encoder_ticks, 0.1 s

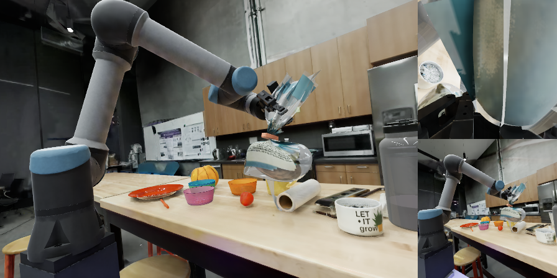R joints -227 -71 101 -101 -159 53, 304 -462 265, -76 -56 -33, -54 27 80, 22. Camera -289 -547 207, 88 47 3, 47 -88 -11
-531,1245,3197,899,237,2650,22

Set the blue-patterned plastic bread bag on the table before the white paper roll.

-566,1285,3199,836,235,2621,22
